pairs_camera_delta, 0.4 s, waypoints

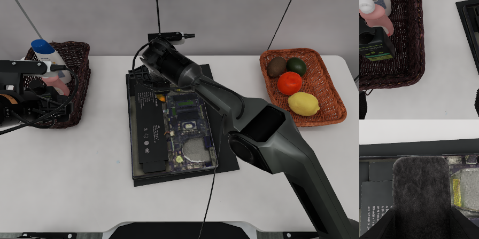R -58 -129 735, -6 2 100, 99 -12 7, 48. L -304 -30 563, 1 -9 100, 100 1 -1, 100. Camera 688, 0 -49 -87

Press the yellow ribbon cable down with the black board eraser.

R: position x=+158 y=+4 z=+38 rotation rx=-0.2 ry=-0.1 rz=-1.3 grip=-43 | L: position x=+0 y=+0 z=+0
